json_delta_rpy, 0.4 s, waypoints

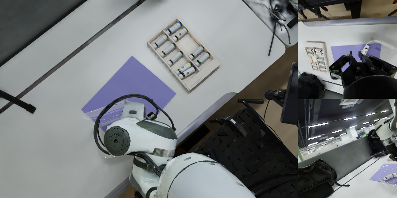R 381 1 119, -2 -23 -97, 2 97 -23, 26. Camera 361 1 1001, 9 -8 -99, -66 -75 0

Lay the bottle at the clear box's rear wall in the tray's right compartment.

{"arm": {"position": {"x": 32.7, "y": 86.8, "z": -31.3}, "rotation": {"roll": -13.1, "pitch": -0.8, "yaw": -13.3}, "grip": 0.33}}
